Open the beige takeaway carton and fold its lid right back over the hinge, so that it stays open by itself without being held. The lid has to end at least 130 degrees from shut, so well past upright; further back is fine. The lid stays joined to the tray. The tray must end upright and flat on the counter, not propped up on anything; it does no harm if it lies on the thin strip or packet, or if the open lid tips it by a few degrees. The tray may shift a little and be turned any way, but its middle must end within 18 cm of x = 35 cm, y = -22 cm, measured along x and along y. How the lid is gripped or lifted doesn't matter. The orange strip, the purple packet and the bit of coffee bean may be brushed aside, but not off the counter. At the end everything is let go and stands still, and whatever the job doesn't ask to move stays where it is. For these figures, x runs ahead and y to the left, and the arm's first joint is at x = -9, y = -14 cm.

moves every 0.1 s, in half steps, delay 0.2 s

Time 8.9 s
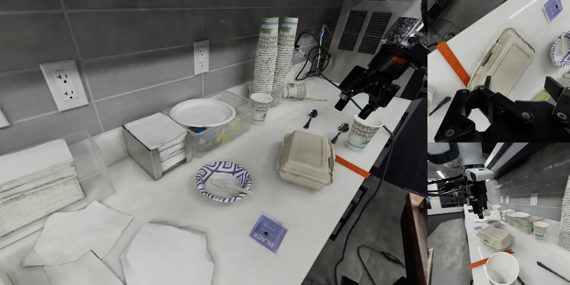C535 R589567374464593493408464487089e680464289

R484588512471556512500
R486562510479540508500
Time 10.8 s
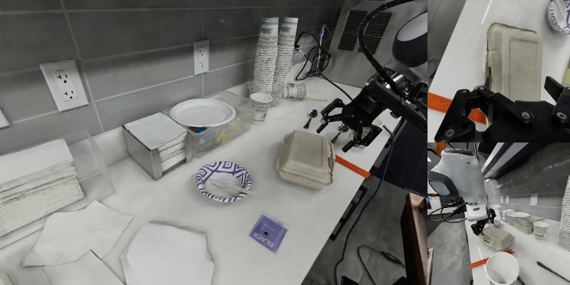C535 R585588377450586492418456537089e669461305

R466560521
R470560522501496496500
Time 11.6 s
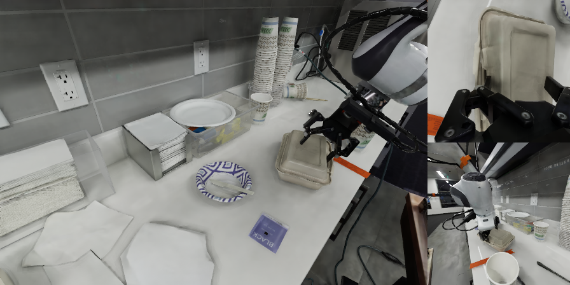C535 R578601380451586491418457537089e651462315

R502514501
R503514499
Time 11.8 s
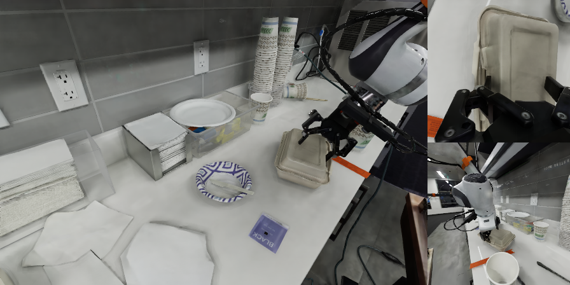C535 R577601380450586492418456537089e650462316

R504514499
R504514499
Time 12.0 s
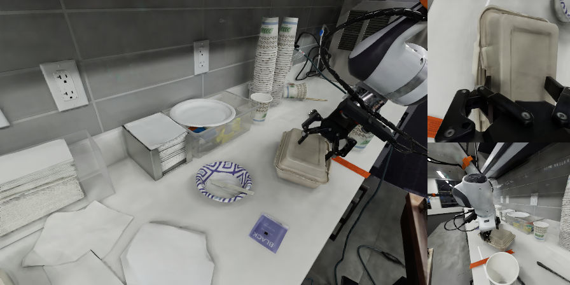C535 R577601381450586492418456537089e650462316

R505514497
R505514497
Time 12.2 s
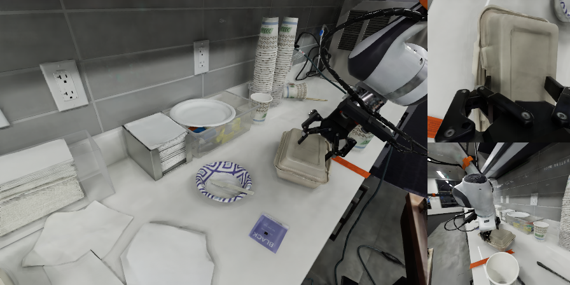C535 R577601381450586492418456537089e649462316

R505512497
R505512497
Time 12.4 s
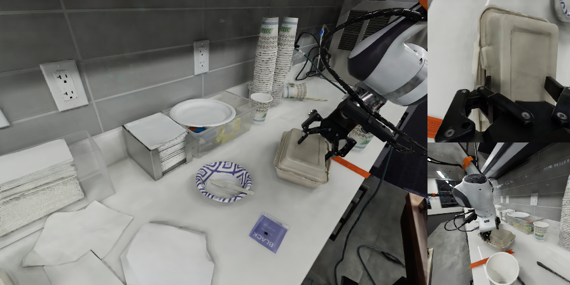C535 R577601381450586492418455536089e649462316

R505512497
R505512497
R505512497
R505512497
R507504498501498498460
R507496498500498500460
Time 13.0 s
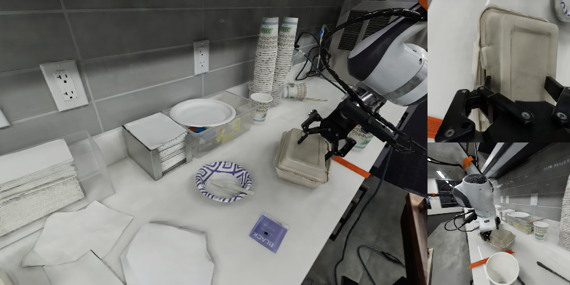C535 R577601381450586492418455536089e649462316

R507484498500498500460
R511476493500496500460
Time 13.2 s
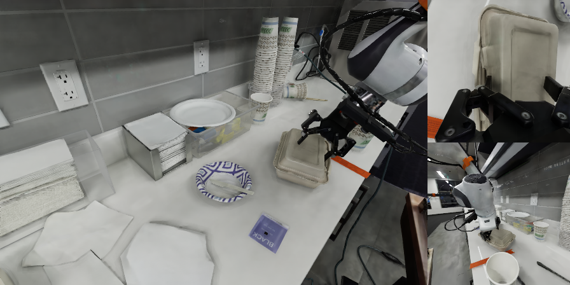C535 R576600381449586492419455536077e650462316

R514464490500496500460
R517454486499498502460
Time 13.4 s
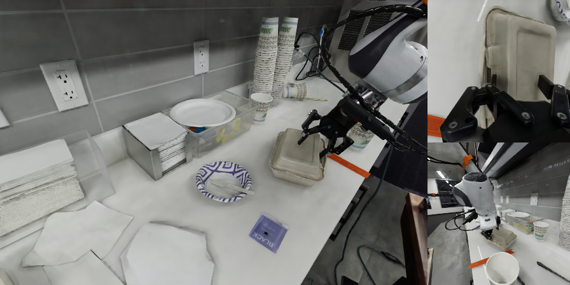C535 R576599382448585493419454536069e650462316

R517444484499500504460
R520438481498502506460
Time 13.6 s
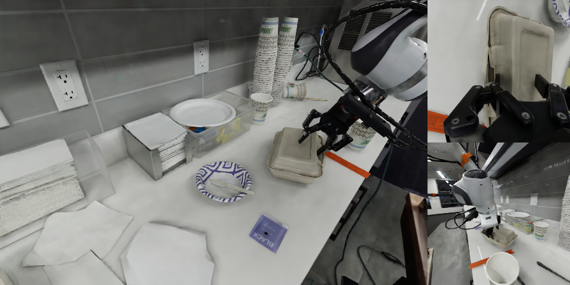C535 R575596383448585494419453533056e653462315

R524438478496502505460
R523436474496500507460
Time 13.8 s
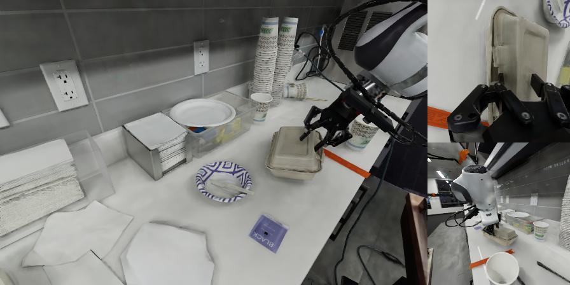C535 R575593384447585494419452533048e655461314

R519440472496500507460
R515444473498500506460
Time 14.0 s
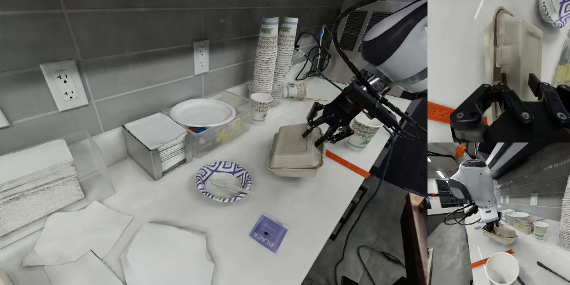C535 R576590384447584495419451533042e659461312

R510456474496500505461
R508468473497500503463
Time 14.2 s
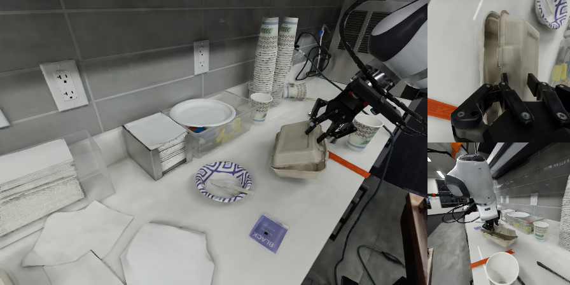C535 R577586384445583495420450533038e663461310

R510478474497500501463
R510484476496500501464
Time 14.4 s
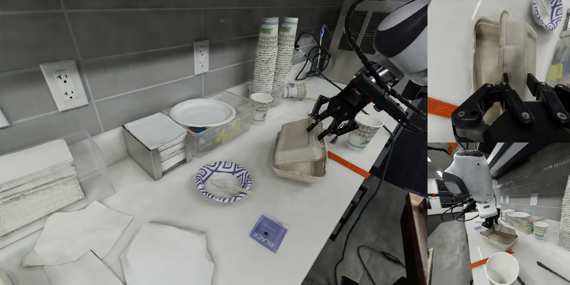C535 R577585384444583495421449533037e664461309

R510486476
R509486478
